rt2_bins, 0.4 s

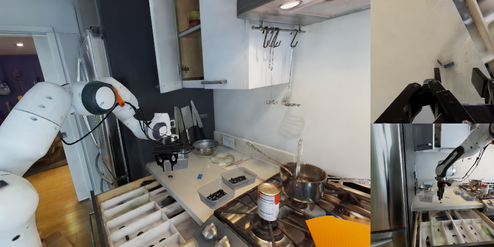R 681 142 59, 1 1 -100, -63 78 0, 46. Camera 6 -579 580, 75 62 -25, 62 -78 -9

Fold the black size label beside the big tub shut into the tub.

0 128 127 128 128 128 128 120
